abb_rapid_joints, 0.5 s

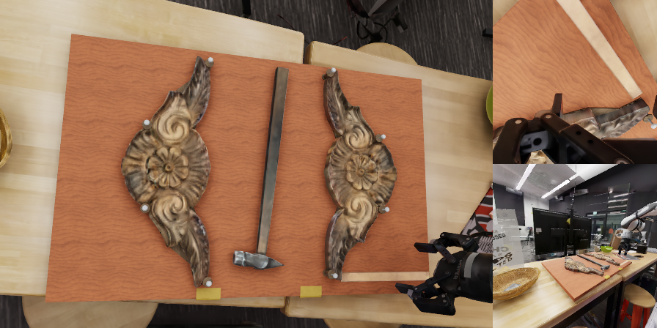R joints 2 -19 -45 -131 2 107 -88, 328 -266 107, 2 31 -95, -71 67 20, 89. Camera 449 193 732, 12 -24 -96, -5 -97 24
MoveAbsJ [1.7,-19.1,-45.1,-131.0,1.9,106.7,-87.7], vmax, fine, tool0;
g_MoveTo 88.6;

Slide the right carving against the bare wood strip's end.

MoveAbsJ [-2.4,-20.2,-34.6,-133.0,-2.2,106.4,-54.7], vmax, fine, tool0;
g_MoveTo 89.2;
